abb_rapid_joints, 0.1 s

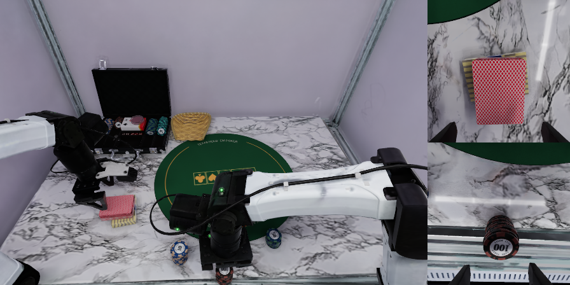R joints 79 113 92 -69 0 73, 71 -34 79, 0 -1 -100, 9 -100 1, 51. L joints -18 87 63 -63 10 66, 246 289 93, 1 -18 -98, -99 -11 1, 78. Camera -160 -6 637, 76 0 -65, 0 -100 1
T_ROB_R: MoveAbsJ [79.1,113.3,91.9,-69.5,-0.4,73.4], vmax, fine, tool0;
T_ROB_R: g_MoveTo 51.1;
T_ROB_L: MoveAbsJ [-18.1,87.1,63.3,-63.2,10.4,65.7], vmax, fine, tool0;
T_ROB_L: g_MoveTo 78.0;

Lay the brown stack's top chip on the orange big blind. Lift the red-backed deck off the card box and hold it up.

T_ROB_R: MoveAbsJ [79.0,113.2,89.4,-66.9,-0.4,73.2], vmax, fine, tool0;
T_ROB_R: g_MoveTo 50.8;
T_ROB_L: MoveAbsJ [-21.6,88.7,59.3,-56.2,10.1,61.3], vmax, fine, tool0;
T_ROB_L: g_MoveTo 77.6;
